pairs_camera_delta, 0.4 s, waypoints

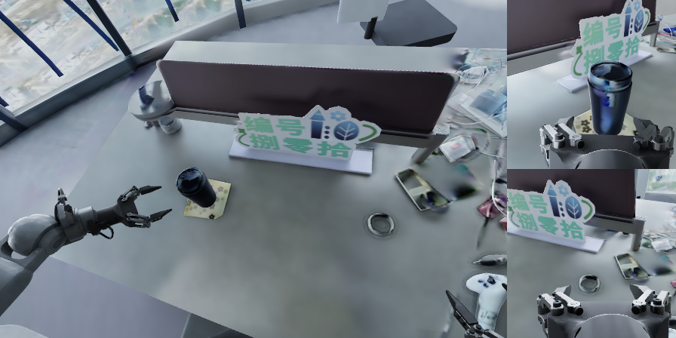R 374 203 383, 1 -41 91, 98 -18 -9, 89. L -263 87 678, 82 -26 51, 53 69 -49, 89. Camera 704, -15 -49 -86

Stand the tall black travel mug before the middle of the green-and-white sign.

L: position x=+7 y=+3 z=+8 rotation rx=+0.5 ry=+1.2 rz=+0.8
